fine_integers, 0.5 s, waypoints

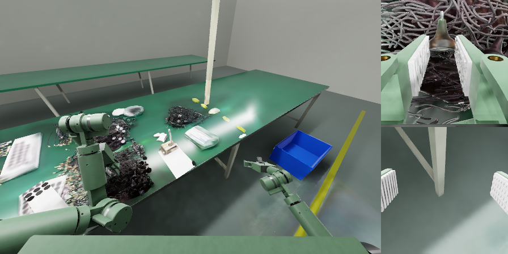R 663 -428 -106, 73 -2 -68, -3 -100 -1, 85. L 456 393 78, 11 4 -99, 31 -95 0, 26. Base. Camera 110 1 648, 79 1 -62, 0 -100 0
66293,-42818,-10584,28785,-501,12492,8520,45627,39330,7798,-30804,-4836,-1825,2557,0,0,0

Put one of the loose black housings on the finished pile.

66298,-42820,-10605,28784,-500,12492,8520,45721,39362,7321,-30802,-4833,-1854,2035,-72,1,2
